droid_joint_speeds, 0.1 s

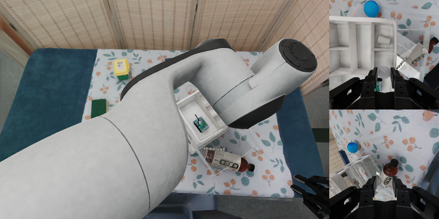R joints -34 -29 -51 -165 24 120 -57, 178 -463 172, 58 47 -66, -76 4 -64, 30. L joints -40 14 -15 -103 11 116 -45, 388 -239 269, 8 6 -100, -85 -52 -10, 24. Camera 166 -37 845, 40 -1 -91, -4 -100 -1

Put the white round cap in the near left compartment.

[0.00, 0.00, 0.00, 0.00, 0.00, 0.00, 0.00, 0.65, 0.00, 0.02, 0.01, -0.04, 0.01, 0.06, 0.00, 1.00]
